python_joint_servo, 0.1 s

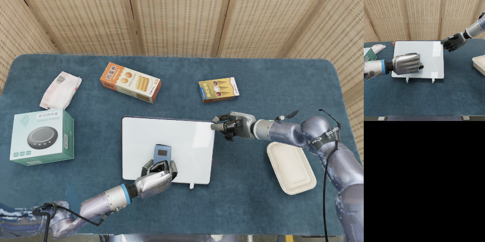R joints 71 -81 -5 -38 22 -41 18, 500 -99 151, 6 99 9, 63 3 -77, 5, tips -20 100 105, -40 110 134, -45 75 99, -54 73 77, -71 74 70. L joints -58 -91 9 -83 92 58 83, 386 59 90, 75 1 -66, 0 -100 -2, 54, tips -1 92 121, 13 139 150, 23 79 88, 35 78 70, 53 83 64. Camera 235 -2 847, 37 0 -93, 5 -100 2
right.servo_j([1.235, -1.412, -0.085, -0.660, 0.377, -0.711, 0.320])
right.gripper.move(0.005)
right.move_thumb(-0.020, 0.100, 0.105)
right.move_index(-0.040, 0.110, 0.134)
right.move_middle(-0.045, 0.075, 0.099)
right.move_ring(-0.054, 0.073, 0.077)
right.move_little(-0.071, 0.074, 0.070)
left.servo_j([-1.012, -1.588, 0.152, -1.444, 1.612, 1.020, 1.456])
left.gripper.move(0.054)
left.move_thumb(-0.001, 0.092, 0.121)
left.move_index(0.013, 0.139, 0.150)
left.move_middle(0.023, 0.079, 0.088)
left.move_ring(0.035, 0.078, 0.070)
left.move_little(0.053, 0.083, 0.064)

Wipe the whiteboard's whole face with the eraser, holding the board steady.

right.gripper.move(0.000)
right.move_index(-0.040, 0.109, 0.134)
left.servo_j([-0.997, -1.605, 0.159, -1.441, 1.615, 1.025, 1.469])
left.gripper.move(0.044)
